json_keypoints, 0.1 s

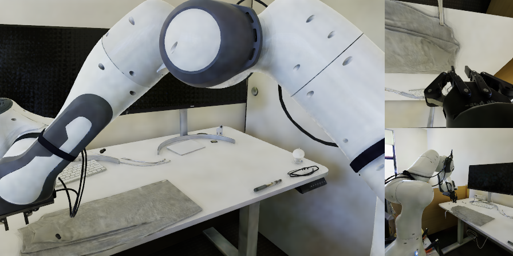R 629 487 74, 37 4 -93, -9 100 1, 38. Camera -106 410 505, 82 -48 -30, -51 -86 0
{"arm": {"points": [584.8, 481.7, 185.5, 632.0, 457.8, 74.0, 626.9, 515.2, 74.4]}}

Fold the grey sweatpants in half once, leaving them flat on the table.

{"arm": {"points": [563.9, 471.4, 256.0, 609.3, 447.3, 143.9, 604.1, 503.6, 144.0]}}
